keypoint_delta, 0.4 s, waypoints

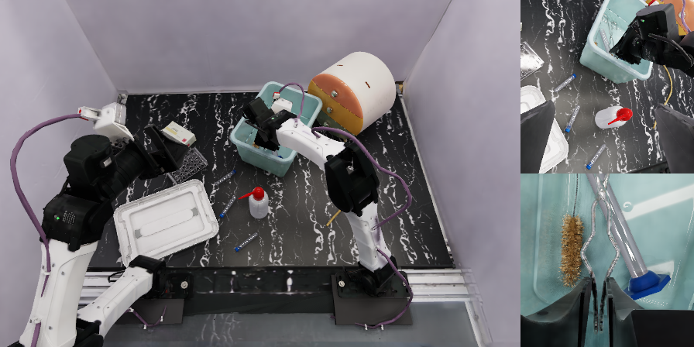R 12 856 617, 5 79 61, 94 17 -29, 15. L -214 575 396, 32 32 89, 86 -49 -13, 90. Camera 949, -1 86 50, 100 1 0

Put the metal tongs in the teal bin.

R500501499491500504513503497 L516542506496518484556471497
